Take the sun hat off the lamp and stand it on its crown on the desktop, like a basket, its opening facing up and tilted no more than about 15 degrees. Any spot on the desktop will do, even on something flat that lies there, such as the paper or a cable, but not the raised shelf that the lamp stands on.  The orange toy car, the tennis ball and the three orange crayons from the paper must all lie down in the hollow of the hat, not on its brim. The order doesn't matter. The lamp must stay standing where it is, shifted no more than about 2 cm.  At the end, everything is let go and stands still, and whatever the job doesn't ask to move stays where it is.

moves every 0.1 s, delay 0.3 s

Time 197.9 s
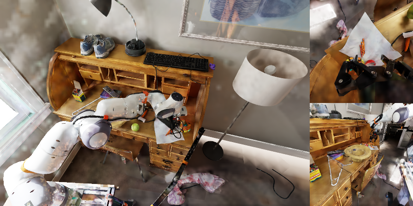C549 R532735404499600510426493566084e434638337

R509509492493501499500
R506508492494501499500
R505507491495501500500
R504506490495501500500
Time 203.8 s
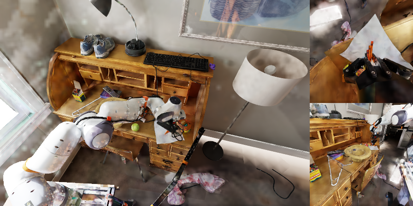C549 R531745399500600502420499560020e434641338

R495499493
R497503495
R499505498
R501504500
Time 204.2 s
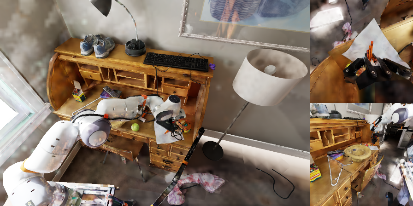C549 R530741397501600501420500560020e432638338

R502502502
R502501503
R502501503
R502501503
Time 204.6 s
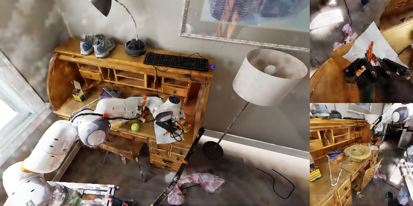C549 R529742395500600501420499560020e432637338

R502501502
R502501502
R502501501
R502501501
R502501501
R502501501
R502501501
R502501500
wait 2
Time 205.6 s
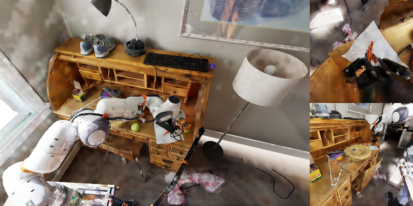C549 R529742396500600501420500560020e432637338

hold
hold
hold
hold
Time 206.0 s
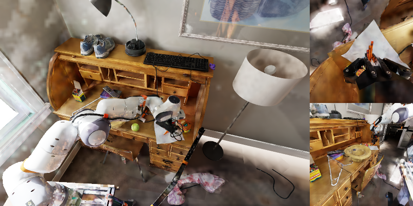C549 R530742396501600501420500560020e432637338

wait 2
R487490504500503500490
R476480508500505500490
R459464514500508500490
R444450516500511500490
R433442516500513501490
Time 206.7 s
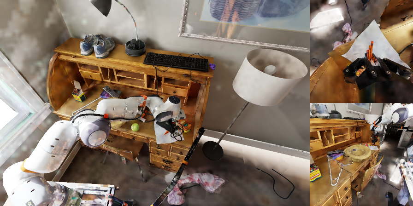C549 R529742397501600501421500561020e430635338

R445455507500511501490
R442457503499511501490
R446467498498511501490
R446472498498512501490
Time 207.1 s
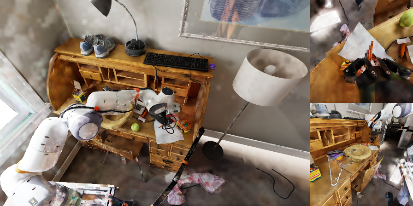C549 R517728406502600503426499568020e422626340

R445475500498511501490
R455481497497509500490
R455485497497509499490
R454488498497510499490
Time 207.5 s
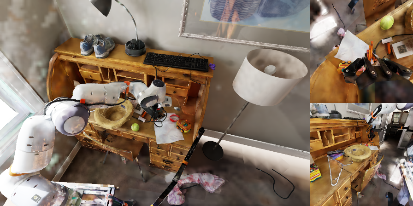C549 R503719410500600503434498575020e413617339

R451489500498512499490
R458491499498510498490
R457493500499510498490
R456495501499511498490
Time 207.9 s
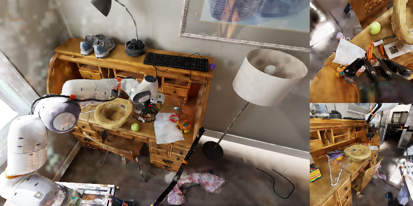C549 R491716414499600502441498581020e406611338

R452496502499512498490
R460497500498510498490
R458497501498510498490
R457497501499510498490
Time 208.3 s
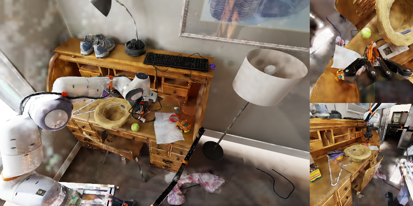C549 R480715418499600502449498586020e400608337

R454497503499511497490
R461497500499510497490
R459496501499510498490
R458496501499511498490
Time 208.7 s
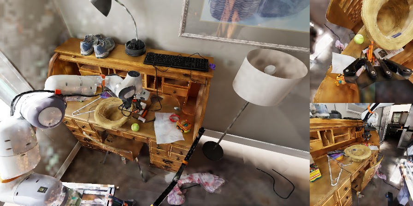C549 R468715422499600502458498591020e395605336

R455496503499512498490
R462497501499510497490
R460497502499510497490
R459497502499510498490e487487487
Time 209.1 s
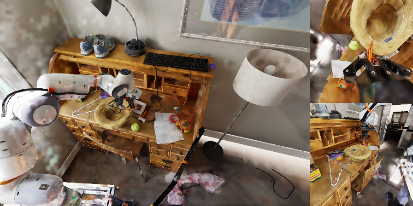C549 R454715426499600501468499595020e389603336

R456497503499511498490e487488487
R463497501500509498490
R460499502500510498490
R458502503500510498490
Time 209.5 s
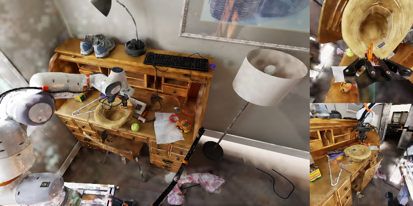C549 R444715430500600500477500597020e386602335

R453504505500511498490
R463503503500509498490
R469514501500507498490
R475525499500507498490
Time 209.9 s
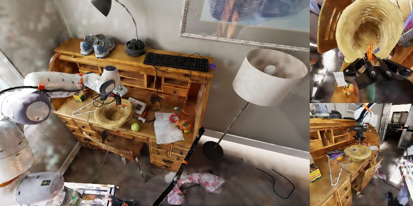C549 R433715433500600500486500599020e382602335

R480531498500506498490
R486541497500504498490
R490547498500503498490
R494542498
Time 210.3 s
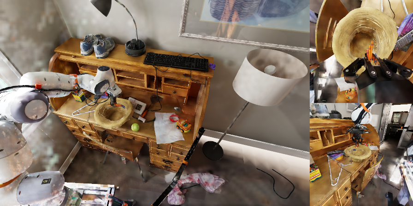C549 R425720435500600500493500600020e379603336

R496541498
R496537498
R496533498
R497528498
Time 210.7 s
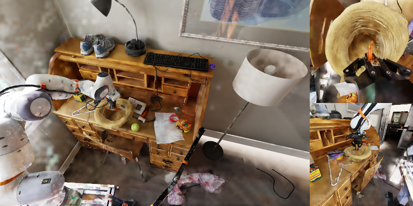C549 R423733435502600499495501600020e378608341

R497524498
R497519499
R496515500
R496513500
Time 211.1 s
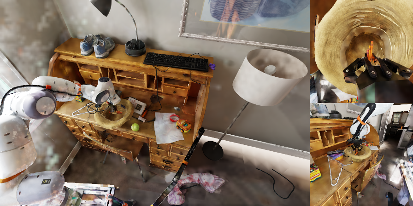C549 R423741434502600499496501600020e378611344

R496512501
R497511501
R497511501
R497510501
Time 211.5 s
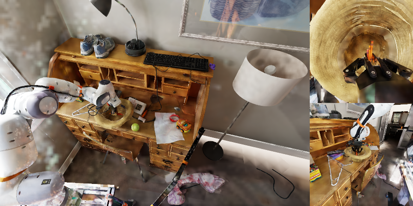C549 R423745434502600499496501600020e378613346

R497507501
R497504501
R497502501
R497501502
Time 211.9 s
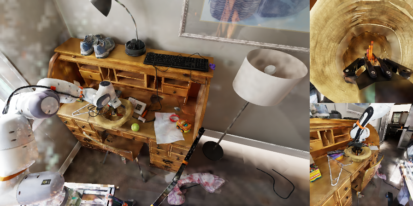C549 R423748434502600499496501600020e378614347

R497501501
R498501500
hold
hold
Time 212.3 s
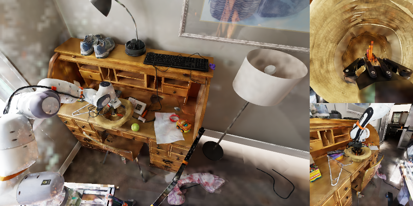C549 R423748435502600500496500600020e379615347

R499500498
R499499498
R499499498
R499499498
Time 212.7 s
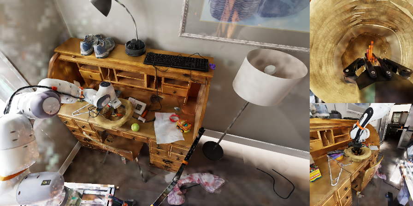C549 R422749434502600500495500600019e379614347

R499499498
R499499498
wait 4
R499498499500500500521
R499499499500500500521
R499499500500500500521
R500500500500500500513
R500500500500500500505
hold
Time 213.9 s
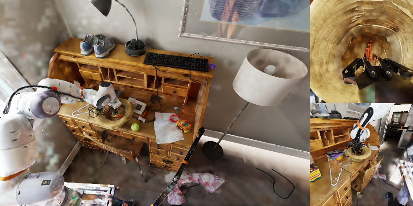C549 R422748434502600500495500600038e379614347

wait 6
R500485500
R500470500
R500447500
R501430496
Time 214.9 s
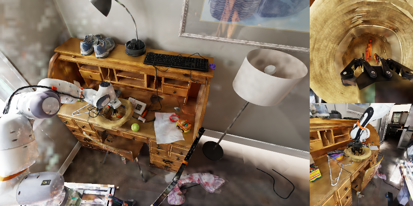C549 R422748434502600501495499600040e379613346

R506420491
R511417487497503500500
R525439483498506499540
R537461480499509498540
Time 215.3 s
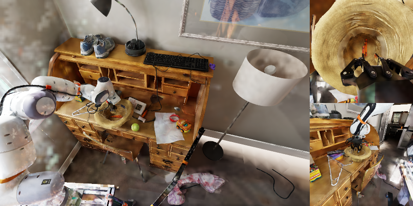C549 R422732437501600504494496600040e379607341

R545482479499511497540
R537495481498509498533
R539500484498509497525
R541500487500509497516
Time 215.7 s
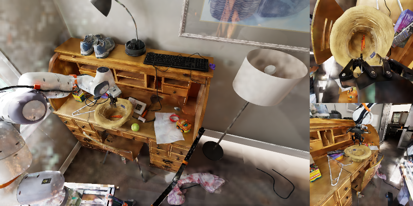C549 R430715434501600506500494600060e380600333

R547500488501511497507
R541500491501509497500
R542501492502510498500
R544502493502510498500
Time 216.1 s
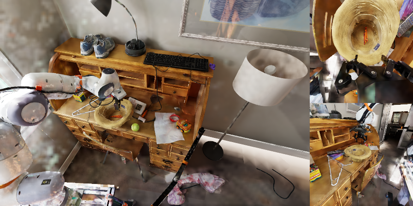C549 R441715430503600507507493600085e383600332

R549502493503511497500
R542503495502509497500
R543504495502509497500
R545505496502509498500
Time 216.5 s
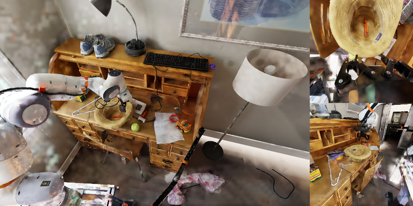C549 R453714426505599509516490598085e386600332

R551505495503510497500
R545504497502508497500
R546505498502507497500
R547506499502507497500
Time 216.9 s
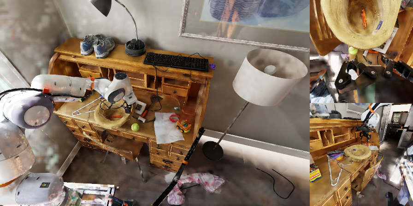C549 R466715423507599512526486596085e390601332

R552507498503508497500
R546507499502507498500
R547509498502507498500
R549510499502507497500
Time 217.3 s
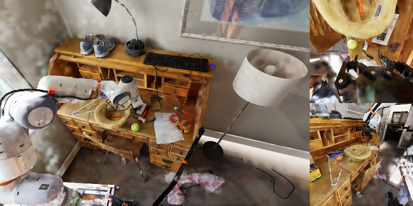C549 R477715420509598515533483593085e393603334

R552512499502508497500
R544511501502506497500
R545513501502507498500
R546514501502507498500
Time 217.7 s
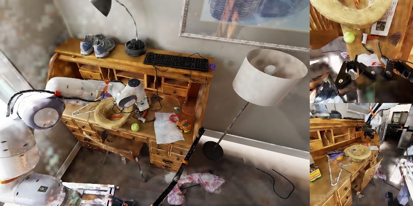C549 R487717417512598517539480590085e397605336

R551516500503508498500
R543514502502506498500
R545515501502506498500
R546516502503507498500
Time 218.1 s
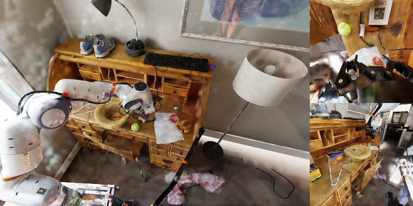C549 R499719415514597518546477586085e401609338

R551517501504508497500
R543515502503506498500
R544516501502506498500
R546516501503506498500
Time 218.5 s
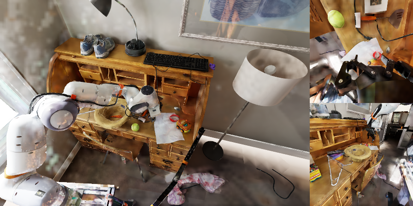C549 R510722412517596520553474581085e407614340

R550517501503507498500
R543516502503506498500
R545517501503507498500
R546518502503508499500
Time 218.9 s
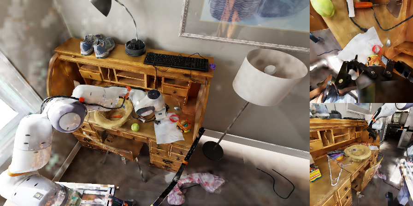C549 R522725409520596521558471576085e413619341

R550519501504509499500
R542517503503507499500
R541518502503507499500
R538517504503507500500
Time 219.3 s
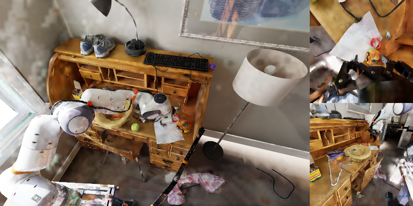C549 R534727407524594522562467571085e419625341

R536516505503507500500
R533516505503506500500
R528516505503505501500
R520514506502504501500
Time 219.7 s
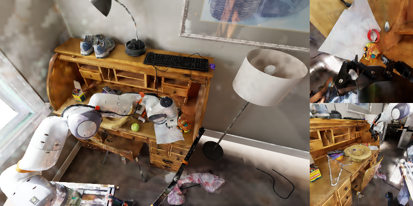C549 R544730404527593523566464566085e425632341

R516513506502503502500
R513511507501503502500
R512511506501503502500
R511511505501503502500
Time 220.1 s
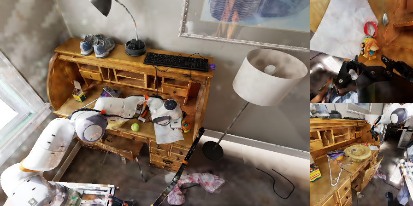C549 R551732403530592524568462562085e429637341

R510512504501502503500
R510512504501502503500
R507511504501502503500
R504511505501501503500
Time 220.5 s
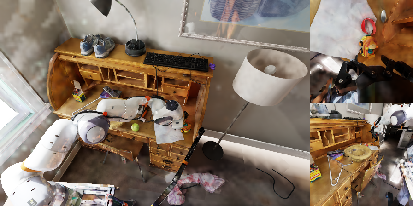C549 R555732403531592524569461560085e431640340

R501510506500501503500
R500509507500501503500
R499509507500500503500
R499509506500500503500
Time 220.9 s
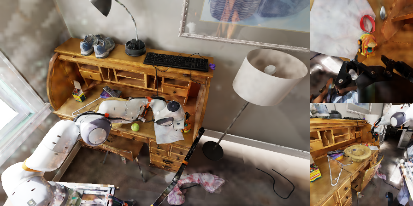C549 R556733403532592524570460559085e432642340

R500508504
R501505503
R502502502
hold
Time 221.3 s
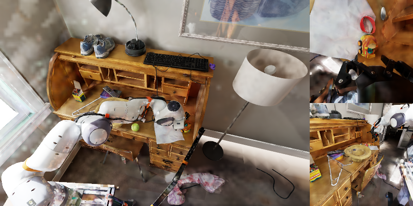C549 R556735404530592524571461559085e433643340

hold
hold
hold
R498500499
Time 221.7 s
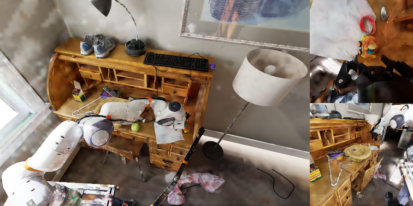C549 R557735405529592525571462559085e434645340

R498500498
R498500498
R499500498
R499500498
R502509501500501500500
R506518503500503500500
R510527506500503500500
R514531508500503499500
R515530510
R515526510
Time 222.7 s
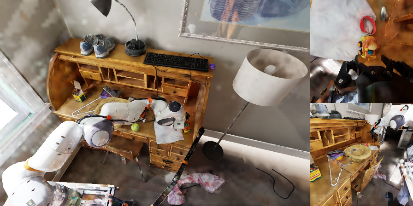C549 R557738405529593524572462558085e435648339

R513521510
R511516510
R509512509
R507510509
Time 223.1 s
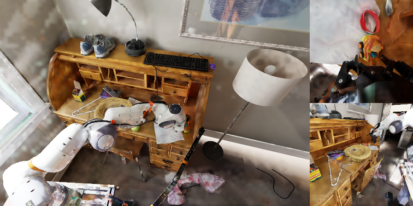C549 R560747406530593523574462556085e437657338

R506509508
R506510508
R504510507
R504510506
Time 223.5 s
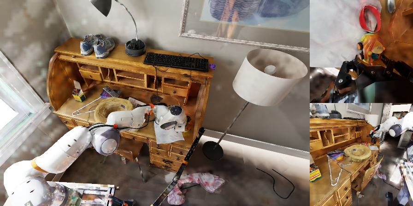C549 R561749407530592523573462556085e439663337

R502510506
R501508505
R500507505
R499506504
